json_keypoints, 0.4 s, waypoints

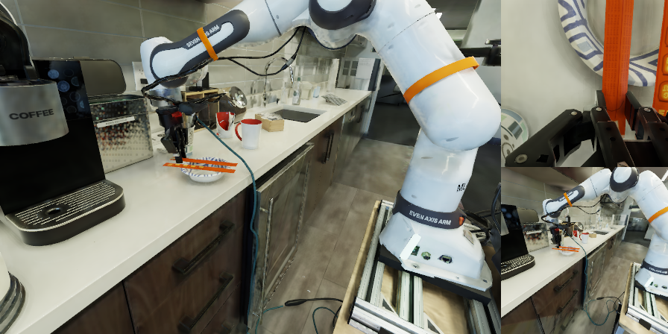R 667 137 43, -16 -6 -98, -38 92 1, 24. Camera 86 637 351, 48 -77 -41, -84 -55 5
{"arm": {"points": [686.9, 144.4, 160.9, 675.8, 117.0, 42.6, 658.9, 157.7, 43.0]}}

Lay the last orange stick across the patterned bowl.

{"arm": {"points": [683.9, 145.0, 164.4, 668.5, 127.7, 46.3, 660.8, 146.2, 46.3]}}
